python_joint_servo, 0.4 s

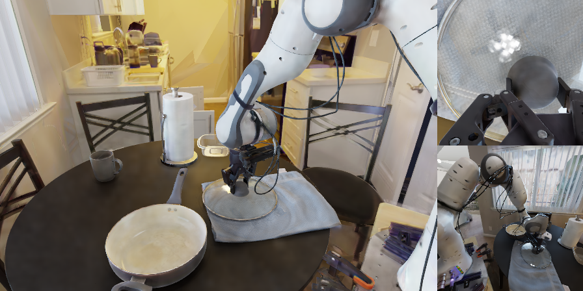R joints -7 40 -9 -116 13 155 -5, 562 -173 45, 0 0 -100, 33 94 0, 56. Camera 135 564 600, 52 -75 -42, -82 -57 -1
arm.servo_j([-0.124, 0.702, -0.159, -2.016, 0.232, 2.699, -0.096])
arm.gripper.move(0.056)

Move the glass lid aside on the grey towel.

arm.servo_j([-0.087, 0.572, -0.203, -2.060, 0.208, 2.608, -0.072])
arm.gripper.move(0.016)
